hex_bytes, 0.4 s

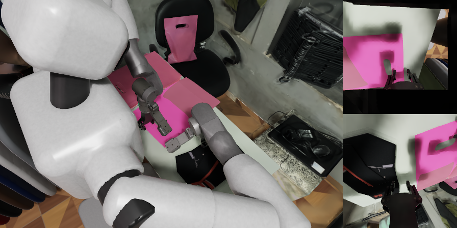R 117 806 433, 8 96 28, -47 -21 85, 42. L -102 833 519, -5 100 6, -73 0 -68, 40. Camera 869, 0 82 57, 100 0 0

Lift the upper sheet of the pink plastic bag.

80380081F80E7DF8226BE8177FE872800800800734
